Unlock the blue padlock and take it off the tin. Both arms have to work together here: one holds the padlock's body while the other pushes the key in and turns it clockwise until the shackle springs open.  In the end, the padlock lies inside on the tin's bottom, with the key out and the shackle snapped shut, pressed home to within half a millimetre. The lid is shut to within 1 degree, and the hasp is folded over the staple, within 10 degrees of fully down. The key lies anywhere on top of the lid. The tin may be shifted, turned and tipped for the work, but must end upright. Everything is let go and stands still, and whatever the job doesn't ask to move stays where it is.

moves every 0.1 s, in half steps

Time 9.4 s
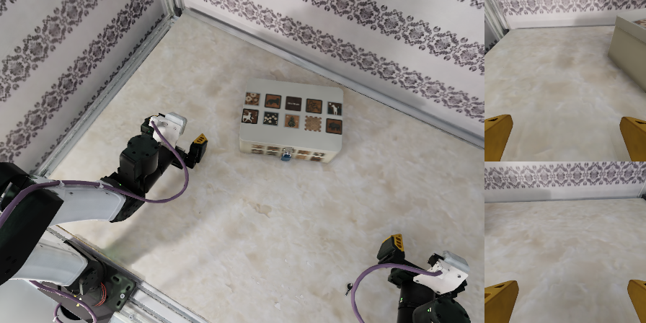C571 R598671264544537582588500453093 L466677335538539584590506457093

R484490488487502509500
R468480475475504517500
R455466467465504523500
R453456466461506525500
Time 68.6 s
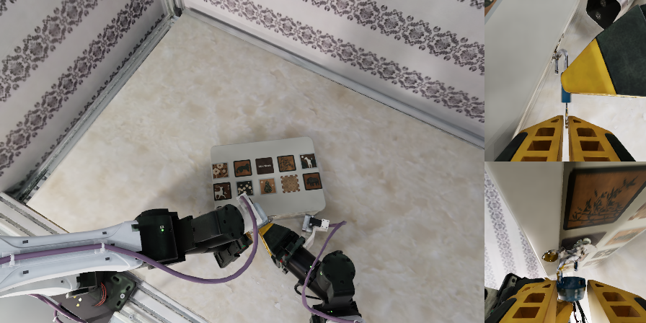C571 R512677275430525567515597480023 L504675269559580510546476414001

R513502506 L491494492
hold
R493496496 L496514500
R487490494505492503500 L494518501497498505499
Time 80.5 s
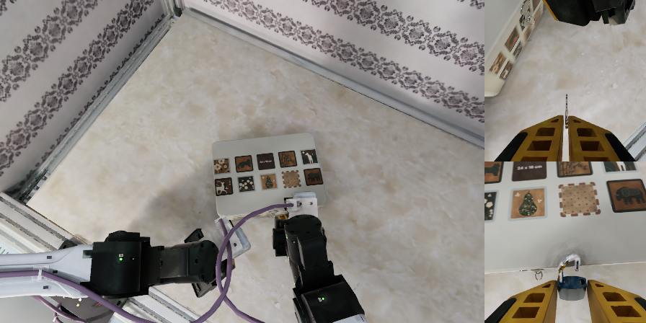C571 R530673281497575566600499506023 L496667257560580508545475414001

R489514514494498501500
R490514513494498501500
R493512512494498501500
R493512512
R493512512494498501500
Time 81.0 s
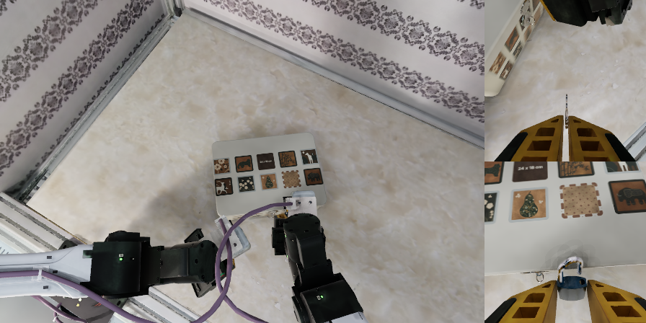C571 R529673282497575566600499506023 L496667257560580508545475414001

R491514511494498501500
R493512507494498501500
R494510501
R497506498
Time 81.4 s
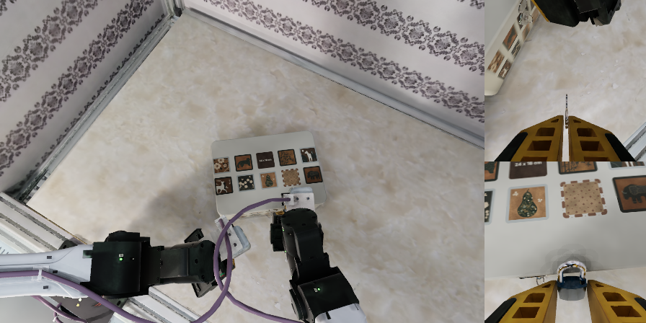C571 R529674283497576565600499506023 L496667257560580508545475414001

hold
hold
hold
hold
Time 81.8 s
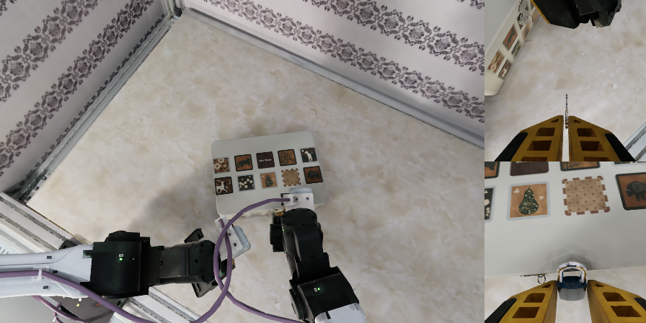C571 R528675283497577564600499506023 L496667257560580508545475414001

hold
R503500483
R505500465
R521506454509496501500
R537510445516494501500
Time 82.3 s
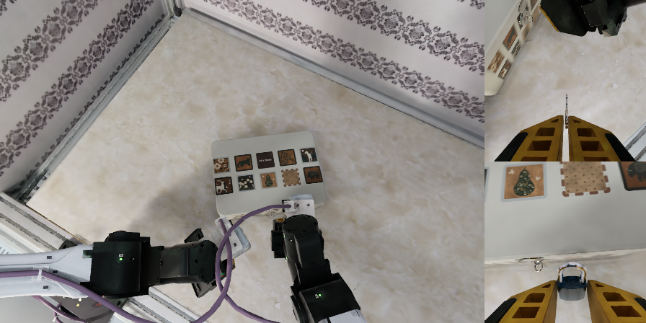C571 R530678277496578562600499507023 L496667257560580508545475414001

R552504462530490505500 L529502506508502491499
R560492488542488505500 L559504511515506483499
R552482504545488504500 L571504514519508481499
R544476509547484504500 L585502518525510478499
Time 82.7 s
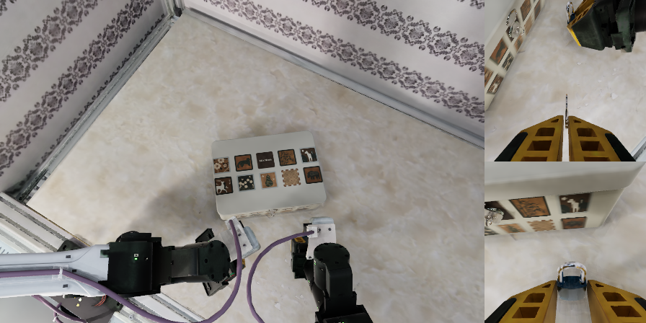C571 R540684271493573568600502508023 L502669258564576509542475413001

R540470511552480504500 L593494521529512473499
R542470508553480502500 L598492521530512471499
R543470506554480501500 L602486521532512468499
R540474504554478501500 L607480525532512464499
